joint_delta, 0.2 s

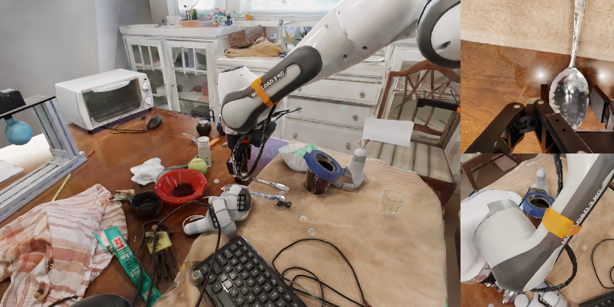R joints -1 53 -5 -78 3 127 -13, 712 -61 12, -7 0 -100, -10 99 0, 47. Camera 373 514 513, 47 -71 -53, -84 -53 -3

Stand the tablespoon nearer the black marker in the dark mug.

R500507500506500507501460
